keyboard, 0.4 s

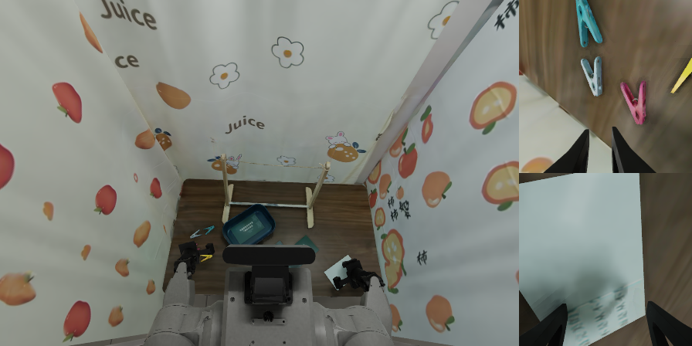R 390 1277 187, -12 92 37, -34 -39 86, 63. L -318 1211 278, -14 82 56, 21 58 -79, 18. Camera 1304, -1 88 47, 100 1 0

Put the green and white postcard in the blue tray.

R> d34 r1 s29 e7
